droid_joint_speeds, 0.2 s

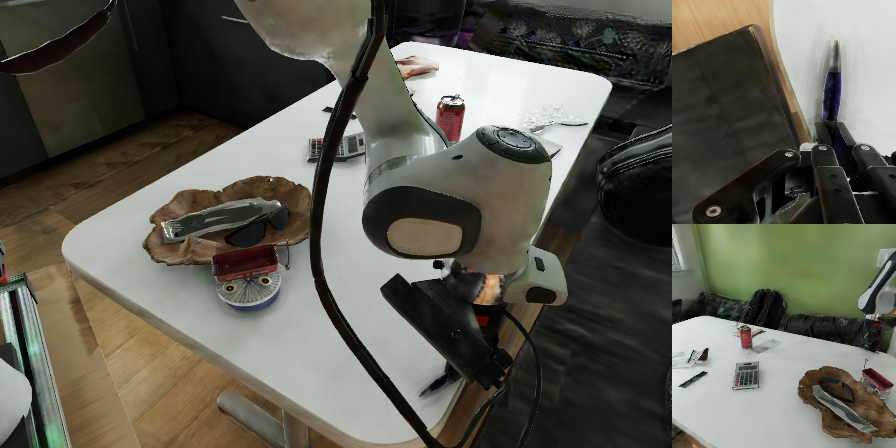R joints -10 39 -13 -117 22 154 -40, 531 -242 16, 0 0 -100, 1 100 0, 10. Camera 176 -471 563, 45 65 -61, 83 -56 0

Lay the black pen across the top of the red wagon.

[-0.01, 0.01, 0.01, 0.02, -0.01, 0.01, 0.00, 0.73]
